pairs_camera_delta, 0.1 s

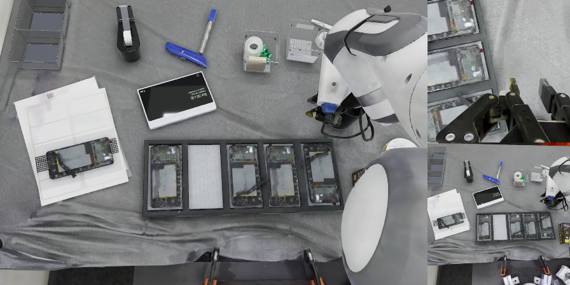R 233 -84 838, -39 19 90, 21 -93 29, 31. Camera 899, 7 -35 -93

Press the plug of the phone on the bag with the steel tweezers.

position x=+50 y=-2 z=+12 rotation rx=-1.5 ry=-0.7 rz=+2.7 grip=+1
